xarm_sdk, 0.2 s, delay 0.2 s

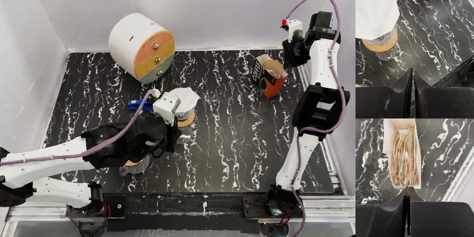R 492 -392 187, 56 24 -80, 40 -91 1, 0. L 152 10 285, 70 -56 -45, -54 -82 18, 0. Camera -210 -15 952, 52 4 -85, 1 -100 -4
right.set_servo_cartesian([492.2, -392.2, 186.8, 179.1, -37.1, 24.4])
right.set_gripper_position(0)
left.set_servo_cartesian([151.6, 10.4, 285.2, 158.0, -60.9, -13.7])
left.set_gripper_position(0)

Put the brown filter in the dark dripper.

right.set_servo_cartesian([479.5, -395.8, 256.5, 180.7, -44.6, 24.0])
left.set_servo_cartesian([151.7, 10.4, 285.4, 158.0, -60.9, -13.7])
